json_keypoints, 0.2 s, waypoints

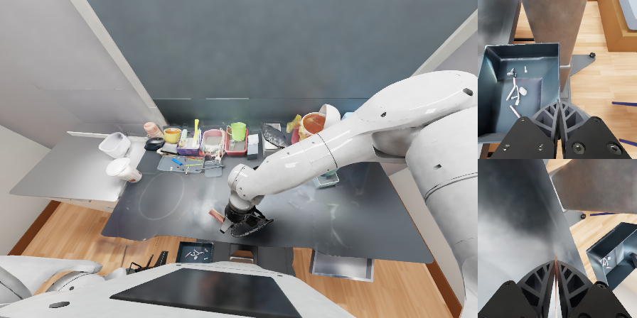R 153 58 62, -32 29 -90, -81 41 41, 1. L -27 196 50, -1 -50 -87, -100 0 1, 2. Camera 91 -18 630, 53 8 -84, 7 -100 -5
{"right": {"points": [190.9, 23.7, 170.6, 161.7, 53.9, 57.7, 144.3, 62.6, 66.6]}, "left": {"points": [-25.8, 255.7, 153.8, -38.2, 195.7, 50.1, -16.0, 195.7, 49.8]}}

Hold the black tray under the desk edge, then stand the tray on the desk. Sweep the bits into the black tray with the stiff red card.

{"right": {"points": [230.2, -51.4, 142.8, 192.0, 6.4, 44.4, 181.6, 17.8, 57.1]}, "left": {"points": [65.3, 272.6, 158.4, 54.0, 213.3, 54.2, 74.0, 213.0, 54.1]}}
